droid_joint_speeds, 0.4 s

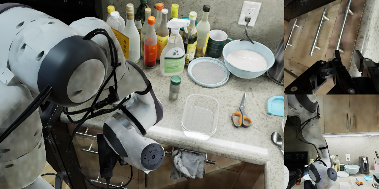R joints 5 10 -1 -158 98 138 -55, 349 140 7, 16 67 -72, 46 59 66, 30. Camera -2 -335 899, 49 47 -74, 70 -72 0

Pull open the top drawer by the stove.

[-0.07, 0.93, 0.04, 0.32, 0.32, -0.83, -0.63, 0.66]
